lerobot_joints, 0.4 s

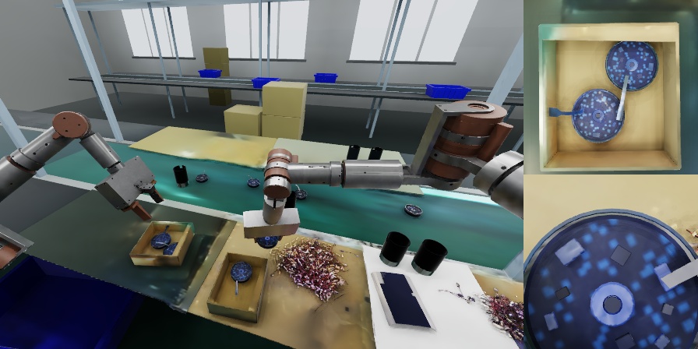R joints 6 93 -6 -66 76 79 78, 610 -19 105, 39 5 -92, 11 -99 -1, 66. L joints -147 -51 126 -93 -82 100 40, 653 337 189, -3 -42 -91, -100 6 0, 71. Torso joints 407. Base. Camera 146 0 618, 85 0 -52, 0 -100 0
{"right_j1.pos": 6.2, "right_j2.pos": 93.1, "right_j3.pos": -6.2, "right_j4.pos": -65.6, "right_j5.pos": 76.0, "right_j6.pos": 78.8, "right_j7.pos": 77.5, "right_grip.pos": 92, "left_j1.pos": -146.6, "left_j2.pos": -51.1, "left_j3.pos": 125.9, "left_j4.pos": -93.4, "left_j5.pos": -81.7, "left_j6.pos": 100.3, "left_j7.pos": 39.8, "left_grip.pos": 99, "t1.pos": 407.0, "forward.pos": 0.0, "left.pos": 0.0, "turn_left.pos": 0.0}

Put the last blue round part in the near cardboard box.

{"right_j1.pos": 7.2, "right_j2.pos": 108.3, "right_j3.pos": -2.0, "right_j4.pos": -67.0, "right_j5.pos": 72.8, "right_j6.pos": 87.0, "right_j7.pos": 90.4, "right_grip.pos": 89, "left_j1.pos": -146.6, "left_j2.pos": -51.1, "left_j3.pos": 125.9, "left_j4.pos": -93.4, "left_j5.pos": -81.7, "left_j6.pos": 100.3, "left_j7.pos": 39.8, "left_grip.pos": 100, "t1.pos": 407.0, "forward.pos": 0.0, "left.pos": 0.0, "turn_left.pos": 0.2}
